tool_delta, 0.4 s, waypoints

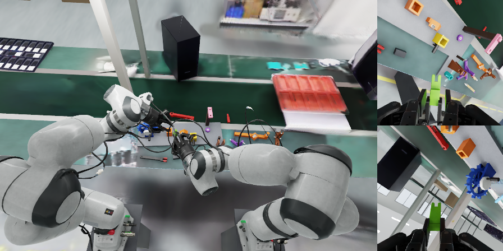R -40 909 509, -41 29 87, -67 54 -50, 18. L -75 887 538, 61 79 3, 66 -53 53, 32. Camera 1185, 2 85 53, 100 -2 0

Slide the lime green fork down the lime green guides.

R500500500500500500482 L498498495500500500501
